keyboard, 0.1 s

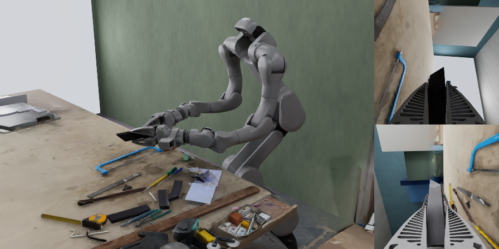R -194 651 1676, -58 7 -81, 8 100 3, 44. L -241 655 1635, -97 7 24, -8 -100 -4, 41. Camera 835, 0 34 94, 100 0 0

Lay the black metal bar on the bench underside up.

R> x44 L> x41
